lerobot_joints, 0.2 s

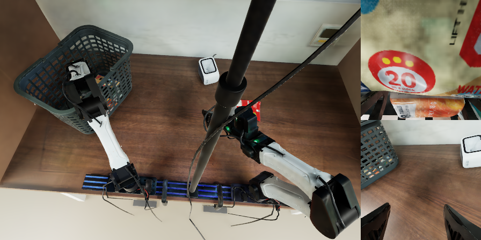R joints 34 55 24 10 -4 20, 272 -47 195, 73 59 -36, 49 -81 -32, 63. L joints 31 134 108 -75 9 -40, 358 439 42, -8 -23 -97, 95 -30 0, 85. Camera -191 47 913, 50 3 -87, 7 -100 1
{"right_j1.pos": 34.2, "right_j2.pos": 55.2, "right_j3.pos": 24.4, "right_j4.pos": 9.6, "right_j5.pos": -4.3, "right_j6.pos": 19.9, "right_grip.pos": 66, "left_j1.pos": 31.3, "left_j2.pos": 133.5, "left_j3.pos": 108.1, "left_j4.pos": -75.3, "left_j5.pos": 9.3, "left_j6.pos": -39.6, "left_grip.pos": 89}

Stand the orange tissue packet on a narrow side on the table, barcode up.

{"right_j1.pos": 34.2, "right_j2.pos": 55.2, "right_j3.pos": 24.4, "right_j4.pos": 9.6, "right_j5.pos": -4.3, "right_j6.pos": 19.9, "right_grip.pos": 67, "left_j1.pos": 30.8, "left_j2.pos": 133.2, "left_j3.pos": 107.1, "left_j4.pos": -73.6, "left_j5.pos": 8.1, "left_j6.pos": -39.9, "left_grip.pos": 57}
